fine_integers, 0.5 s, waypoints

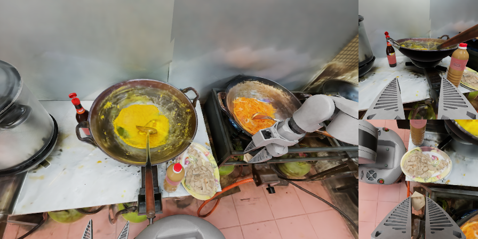R 467 -268 257, 2 12 -99, 100 6 3, 33. L 294 274 219, 92 -16 -35, -17 -99 1, 105. Camera 239 154 885, 55 -20 -81, -14 -98 14
46712,-26845,25659,-20966,-22383,-1603,3313,29444,27357,21885,24899,-2007,17342,10451

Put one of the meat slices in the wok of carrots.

57282,-34352,30485,-20620,-26629,-3121,3263,29447,27345,21898,24897,-1997,17356,10488
